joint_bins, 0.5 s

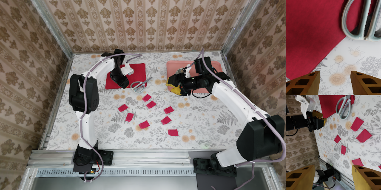R joints 17 91 74 -37 -45 45, 329 -66 207, 15 79 -59, -11 -58 -81, 49. L joints -14 121 100 -63 3 27, 421 213 68, 8 -8 -99, -62 -79 1, 39. Camera -93 20 851, 49 6 -87, 8 -100 -2

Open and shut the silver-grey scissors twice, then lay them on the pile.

128 128 128 128 128 128 137 140 109 107 129 130 141 111
